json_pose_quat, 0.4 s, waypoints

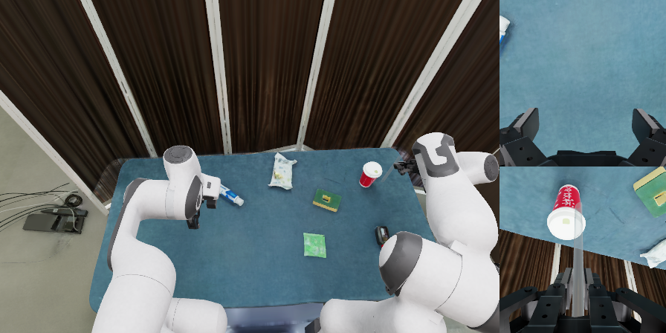R 547 -464 297, 54 28 -79, -45 89 1, 12. L 325 247 297, -2 -1 -100, -100 1 2, 85. Camera -95 50 1224, 55 3 -83, 4 -100 -1
{"right": {"position": [0.547, -0.464, 0.297], "rotation": [0.313, -0.215, 0.921, 0.081], "gripper": 0.012}, "left": {"position": [0.325, 0.247, 0.297], "rotation": [0.010, 0.703, -0.712, -0.006], "gripper": 0.085}}

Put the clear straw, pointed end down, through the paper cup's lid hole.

{"right": {"position": [0.593, -0.465, 0.290], "rotation": [0.323, -0.217, 0.917, 0.087]}}
